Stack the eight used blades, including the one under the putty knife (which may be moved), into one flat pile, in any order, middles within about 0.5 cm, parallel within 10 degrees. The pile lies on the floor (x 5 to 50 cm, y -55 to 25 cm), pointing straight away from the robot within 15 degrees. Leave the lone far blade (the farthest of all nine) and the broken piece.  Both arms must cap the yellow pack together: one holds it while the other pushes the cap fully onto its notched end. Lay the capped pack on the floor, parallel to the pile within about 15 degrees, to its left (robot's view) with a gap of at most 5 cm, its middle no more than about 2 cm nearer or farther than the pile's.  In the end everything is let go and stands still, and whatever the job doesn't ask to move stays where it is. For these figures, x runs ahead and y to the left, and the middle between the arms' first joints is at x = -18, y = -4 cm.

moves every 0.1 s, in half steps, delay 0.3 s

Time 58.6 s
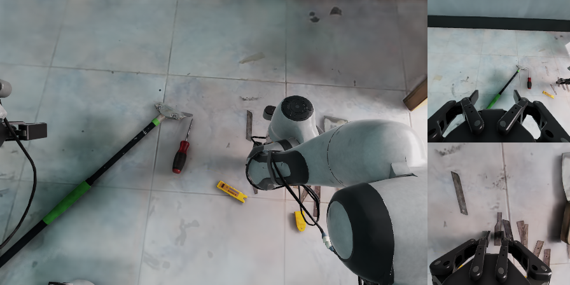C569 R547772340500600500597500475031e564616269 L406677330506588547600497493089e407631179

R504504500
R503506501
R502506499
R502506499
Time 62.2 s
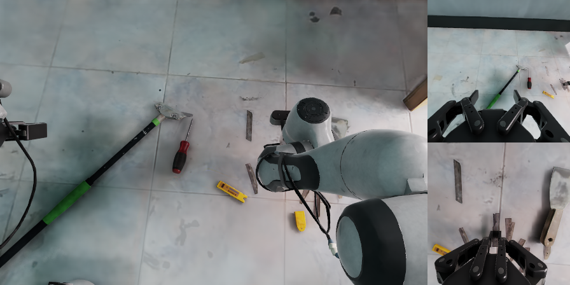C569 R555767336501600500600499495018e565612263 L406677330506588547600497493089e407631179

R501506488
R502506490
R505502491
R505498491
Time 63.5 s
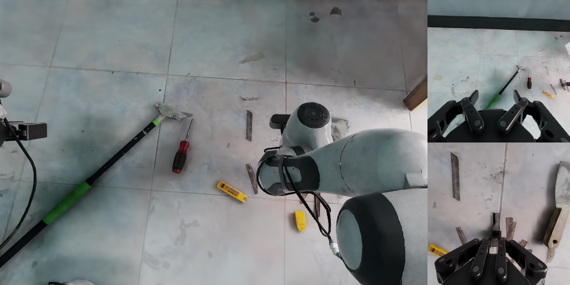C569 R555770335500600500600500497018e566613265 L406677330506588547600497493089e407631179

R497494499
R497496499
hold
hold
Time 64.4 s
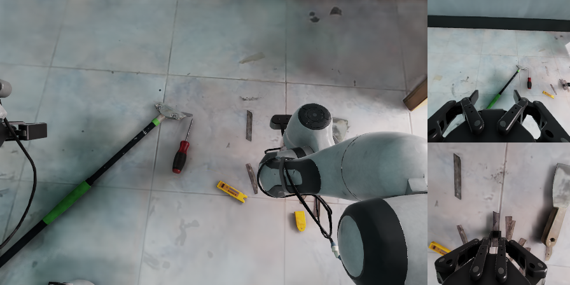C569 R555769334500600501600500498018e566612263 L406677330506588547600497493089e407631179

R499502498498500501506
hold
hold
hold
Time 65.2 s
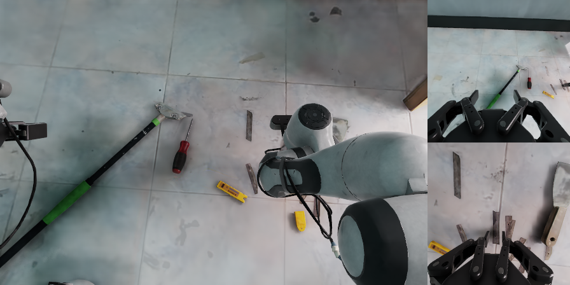C569 R555769334500600500600500498036e566612263 L406677330506588547600497493089e407631179

hold
hold
R499488503
R501476502
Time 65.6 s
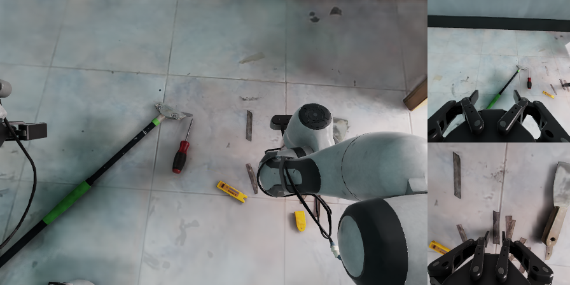C569 R555769334500600500600500498036e566612263 L406677330506588547600497493089e407631179

R521464503
R543454506502496499500
R543460506
R544482503
R538504500
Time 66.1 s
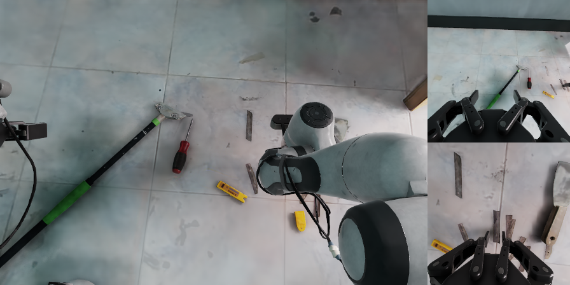C569 R556767333499600499600501498036e566611262 L406677330506588547600497493089e407631179

R532520498501498497500
R525522497
R519528498
R513532500
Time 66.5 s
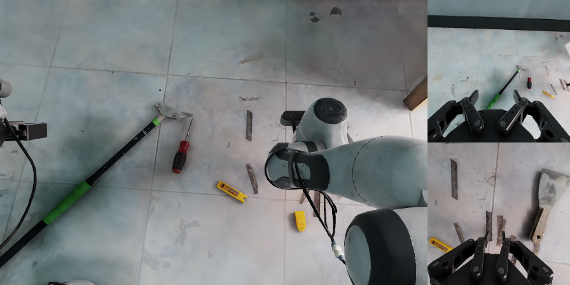C569 R562764334499600500600501499036e567610259 L406677330506588547600497493089e407631179

R511534504
R510532506
R510528506
R508522507
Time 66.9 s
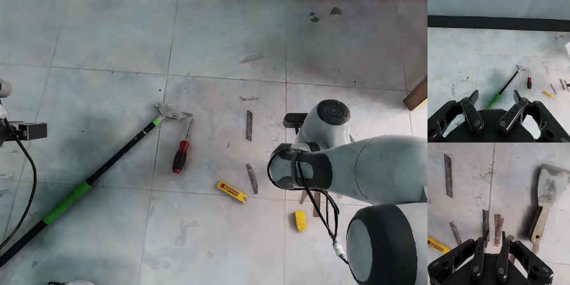C569 R563766333499600498600501499036e568611260 L406677330506588547600497493089e407631179

R507518510
R507518510
R507516510
R507516510
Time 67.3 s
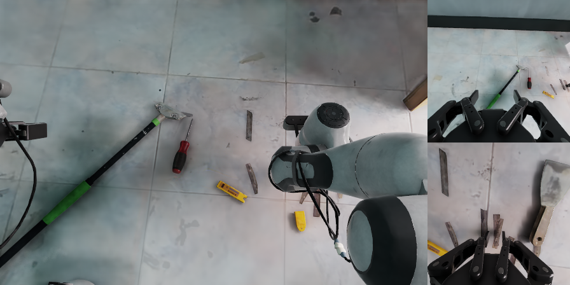C569 R564769333499600498600501500036e568612262 L406677330506588547600497493089e407631179

R505516511
R505518511
R505516511
R505516511
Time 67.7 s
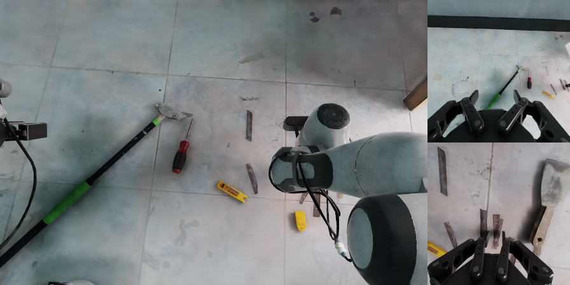C569 R564770333499600498600501500036e569612263 L406677330506588547600497493089e407631179

R503516512
R503516512
R503516512
R503516512
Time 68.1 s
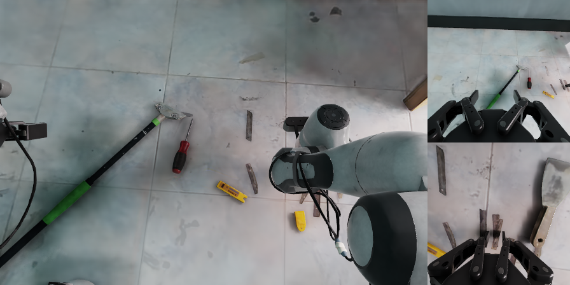C569 R564770333499600498600501500036e569613264 L406677330506588547600497493089e407631179

R503514512
R503512512
R503512512
R503512512
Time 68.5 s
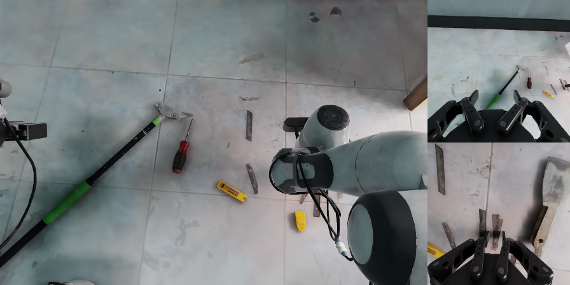C569 R564771333499600498600501500036e569613264 L406677330506588547600497493089e407631179

R501510511
R499508507
R501504506
R500504504
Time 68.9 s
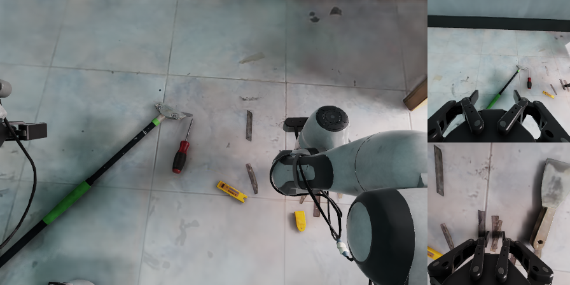C569 R565772333500600500600500500036e569613265 L406677330506588547600497493089e407631179

R501504502
hold
hold
hold
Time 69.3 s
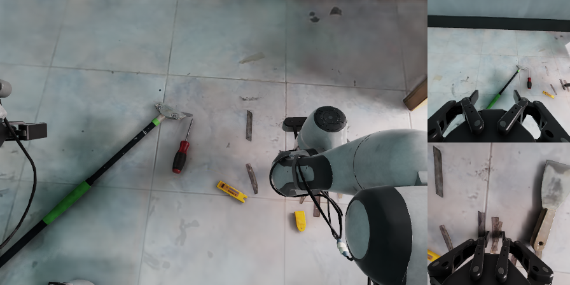C569 R564772334501600500600499500036e569614265 L406677330506588547600497493089e407631179

R500504500498500501481
R500504500498500501481
R500504500498500501481
R502506495
R501506493
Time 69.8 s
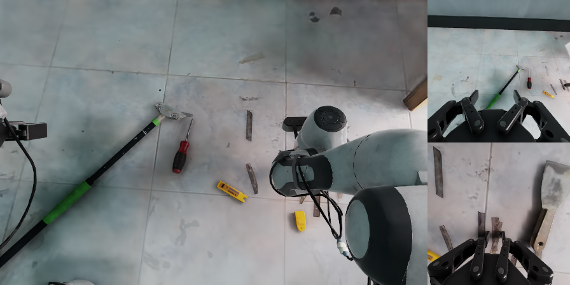C569 R564772334501600501600499500028e569614266 L406677330506588547600497493089e407631179

R501506493
R501506493
R501506493
R501506493
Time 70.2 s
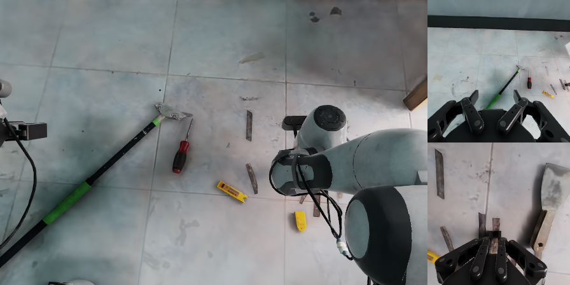C569 R564772335501600501600499500017e569614265 L406677330506588547600497493089e407631179

R501506493
R501506493
R501506493
R501506493
R501506493
R501506493
R501492493
R501478493
R489454496
R478432500498502501500
R460436504499504503500
R452446505
R452462501500504500500
R457474498
R469476495
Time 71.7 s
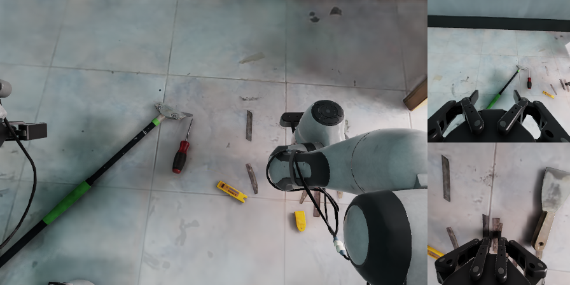C569 R562769336500600500600500499017e568613264 L406677330506588547600497493089e407631179

R480484496
R489490496
R494496496
R494502496500502500500
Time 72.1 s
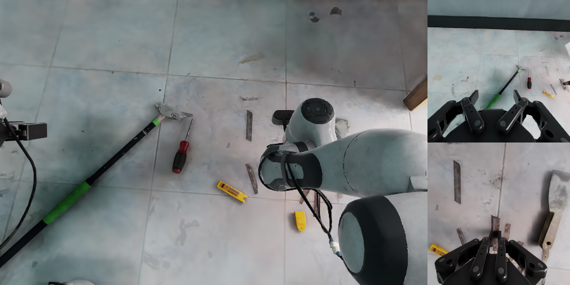C569 R556768337500600501600500498017e566612264 L406677330506588547600497493089e407631179

R493502499
R495500503
R495500504
R498494505
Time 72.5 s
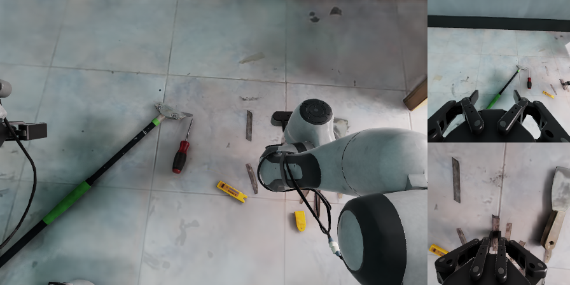C569 R556769336500600500600500497017e566613265 L406677330506588547600497493089e407631179

R499490507
R499488507
R498488505
R498488505
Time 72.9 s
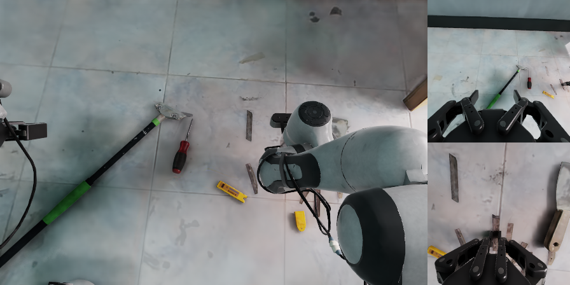C569 R555771336499600499600501496017e566614266 L406677330506588547600497493089e407631179

R498488505
R499488503
R499488503
R502490499
R502490499
R504490498
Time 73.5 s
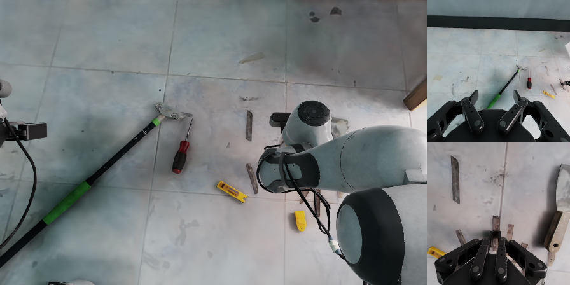C569 R555771337499600500600501497017e566614266 L406677330506588547600497493089e407631179

R503492496
R503492496
R502496495
R501498493
R502500490
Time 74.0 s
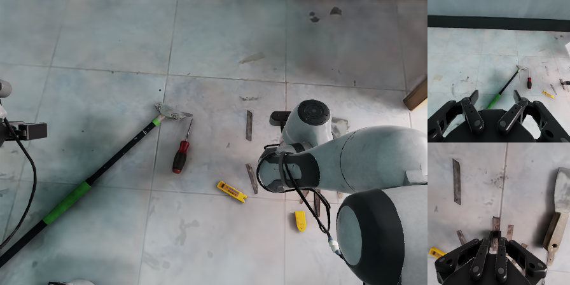C569 R555770337500600501600500497017e566614266 L406677330506588547600497493089e407631179

R501500488
R502500490
R501500493
hold
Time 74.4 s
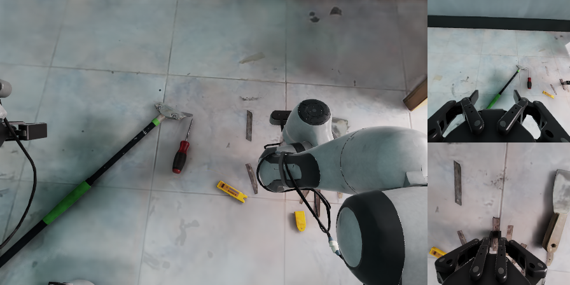C569 R555770338500600501600500497017e566613265 L406677330506588547600497493089e407631179

hold
hold
hold
hold
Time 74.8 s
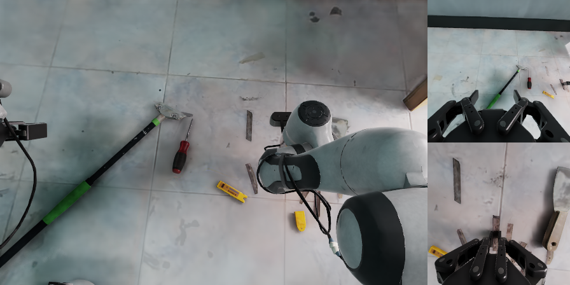C569 R555770337500600501600500497017e566613265 L406677330506588547600497493089e407631179

R499500503
R500500504
R500500504
R500500504
R500500504
R500500504
R500500504
R500500504
R500500504
R500500504
R500500504
R500500504
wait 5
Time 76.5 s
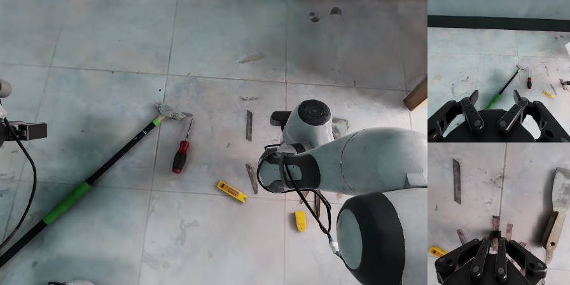C569 R555769337500600501600500497017e566613265 L406677330506588547600497493089e407631179

R500502500498500501519
R500502500498500501519
R500502500500500500518
R498502501500500500506
hold
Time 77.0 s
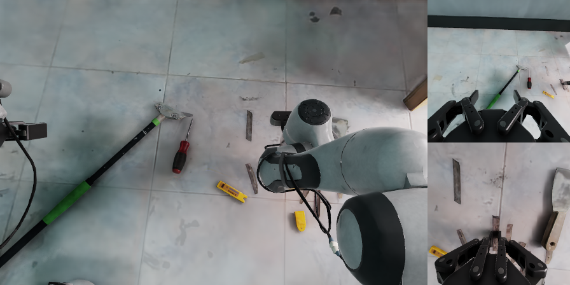C569 R555769337500600500600500497023e566613265 L406677330506588547600497493089e407631179

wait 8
R502490499
R502474499
R523462487500502500500
R542452476500506500500
R539454475
R546474467
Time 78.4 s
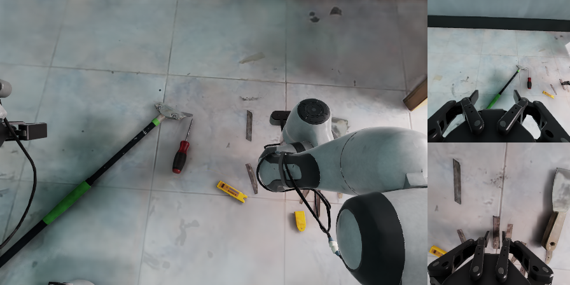C569 R555769337500600500600500497036e566613264 L406677330506588547600497493089e407631179

R543494460501502502500
R539510457
R530508466501502502500
R518512478
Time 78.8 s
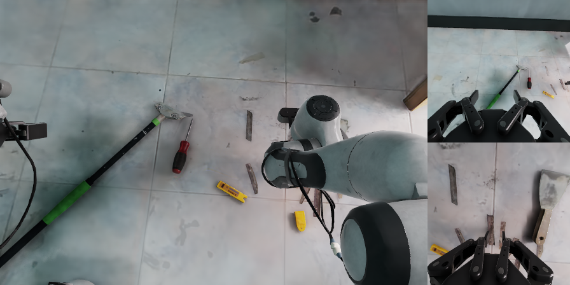C569 R560765336501600500600499494036e566611261 L406677330506588547600497493089e407631179

R509514487
R505518491
R503522492
R503520492
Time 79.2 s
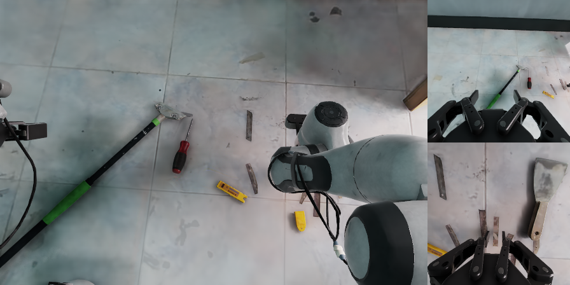C569 R564767332501600498600499492036e567611261 L406677330506588547600497493089e407631179

R504518494
R502512495
R503510496
R503508496
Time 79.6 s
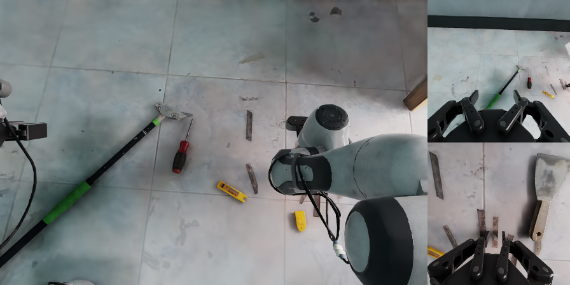C569 R564770332500600498600499491036e568612262 L406677330506588547600497493089e407631179

R503508496
R501508497
R501508497
R501508497
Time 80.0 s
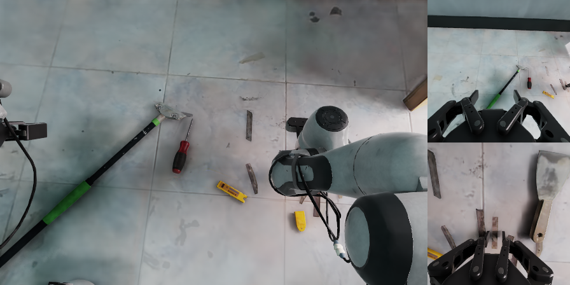C569 R565771332500600498600500491036e568612263 L406677330506588547600497493089e407631179

R501508497
R501506497
R499506498
R499506498
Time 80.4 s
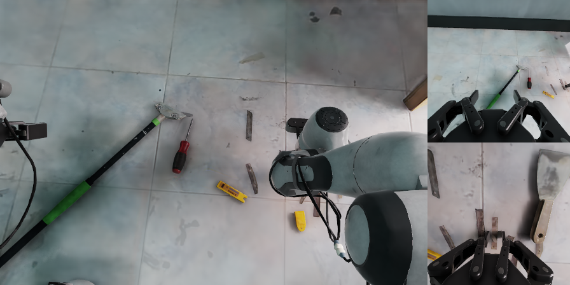C569 R565771331500600498600500491036e568613264 L406677330506588547600497493089e407631179

R499506498
R500506496
R500504496
R499504494
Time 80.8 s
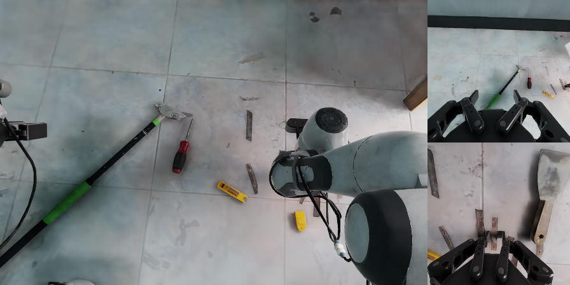C569 R565772332500600499600500492036e568613264 L406677330506588547600497493089e407631179

R499504494
R499504494
R501504493
R501504493
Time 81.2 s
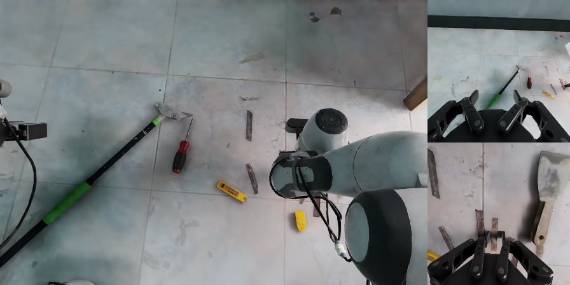C569 R565772332500600500600500493036e568613265 L406677330506588547600497493089e407631179

R501504493
R501504493
R501504493
R501504493500500500479
R501504493500500500479
R501504493500500500479
R501500488498502501495
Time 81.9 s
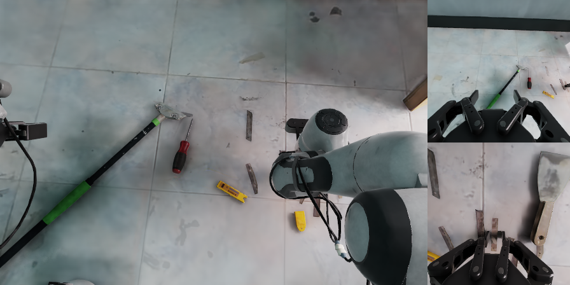C569 R565772332500600500600500493036e568613265 L406677330506588547600497493089e407631179

R501500488
R501500488
R501500488
R501500488
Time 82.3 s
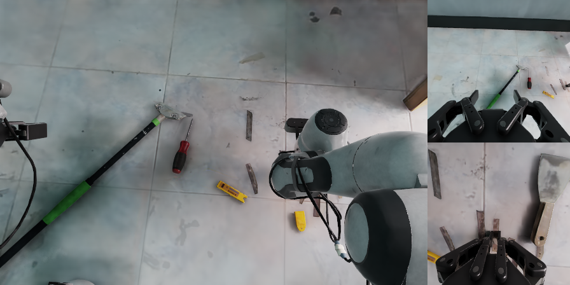C569 R564772333500600501600500493015e568613264 L406677330506588547600497493089e407631179

R501500488
R501500488
R501500488
R501500488
R501500488
R501500488
R501500488
R501486488
R501470488
R489448496498500501500
R475426503498498501500
R460432513498496501500
R452446521498494501500
R453466522498494501500
R457482521
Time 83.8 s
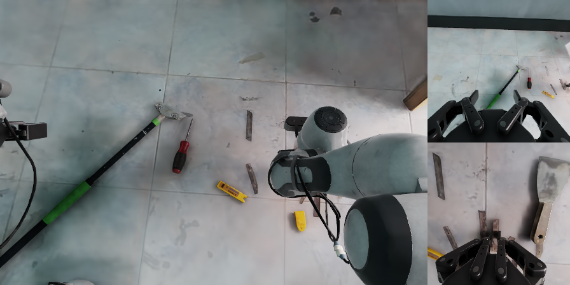C569 R563769333501600501600499493015e567612263 L406677330506588547600497493089e407631179

R468488516
R479498512
R485506511
R489512510
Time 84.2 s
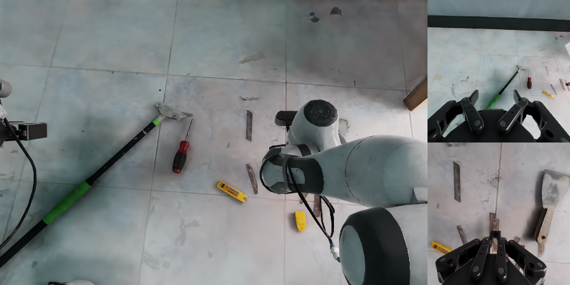C569 R558765335501600502600499497015e565611260 L406677330506588547600497493089e407631179

R488516512496500502500
R489514514
R492512515
R493510517
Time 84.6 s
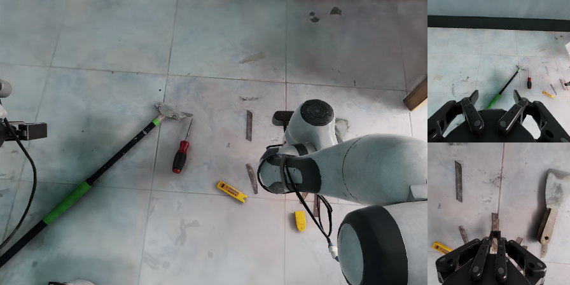C569 R556766335501600501600499496015e565611261 L406677330506588547600497493089e407631179

R494506516
R497502517
R497498517
R499496516
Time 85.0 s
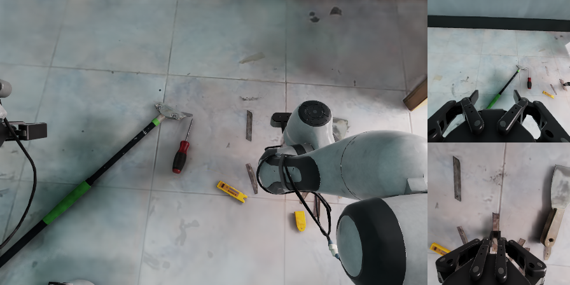C569 R555768335500600500600500497015e565612263 L406677330506588547600497493089e407631179

R499496516
R499496516
R500498513
R500498509
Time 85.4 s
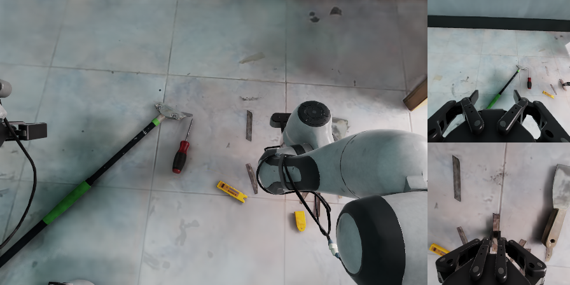C569 R555769335500600500600500497015e565613264 L406677330506588547600497493089e407631179

hold
hold
R500500496
R500500496
